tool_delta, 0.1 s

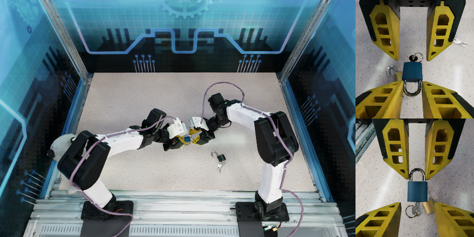R 63 847 457, -74 64 -21, -26 2 97, 36. L 12 842 445, 75 64 18, 26 -3 -97, 20. Camera 938, -1 83 55, 100 1 0

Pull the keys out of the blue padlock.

R498501501501503503499 L500500500500500500480
